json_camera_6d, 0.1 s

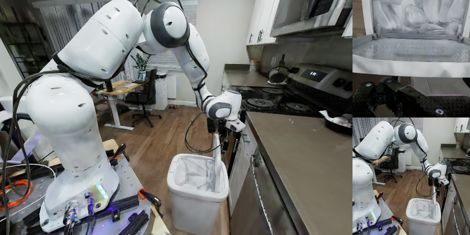R 266 184 782, -1 89 46, 18 -45 88, 86. Camera 401, 0 -89 -46
{"arm": {"position": [0.266, 0.184, 0.782], "rotation": [-0.984, -0.093, 0.153, 0.178, -0.447, 0.877], "gripper": 0.086}}

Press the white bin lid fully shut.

{"arm": {"position": [0.215, 0.179, 0.785], "rotation": [-0.978, -0.101, 0.184, 0.210, -0.453, 0.867], "gripper": 0.087}}
